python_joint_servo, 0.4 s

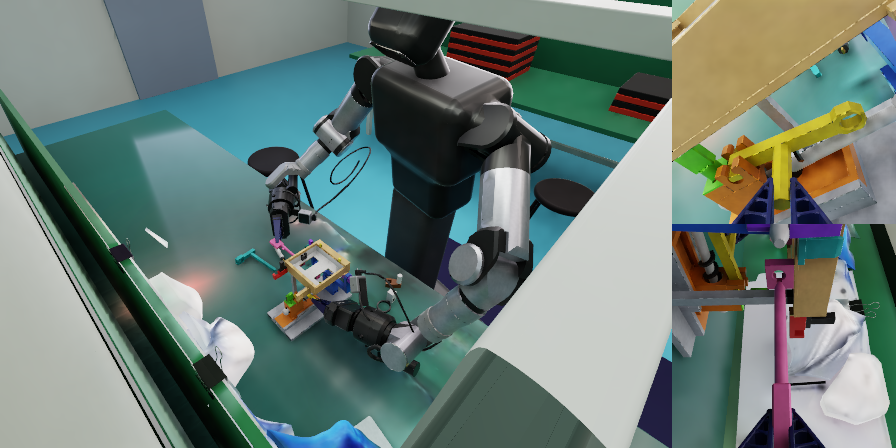R joints -20 -33 21 -48 33 -73 -129, 393 -140 125, 39 92 -1, 0 1 100, 10. L joints -47 47 -96 -60 -143 54 -71, 380 69 73, 33 -93 -18, -78 -16 -60, 11. Camera 644 618 871, -39 -65 -65, -86 51 0
right.servo_j([-0.350, -0.575, 0.359, -0.829, 0.574, -1.271, -2.251])
right.gripper.move(0.010)
left.servo_j([-0.822, 0.812, -1.674, -1.040, -2.493, 0.948, -1.246])
left.gripper.move(0.011)

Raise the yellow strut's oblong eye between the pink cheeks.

right.gripper.move(0.000)
left.servo_j([-0.840, 0.825, -1.691, -1.061, -2.492, 0.940, -1.311])
left.gripper.move(0.000)
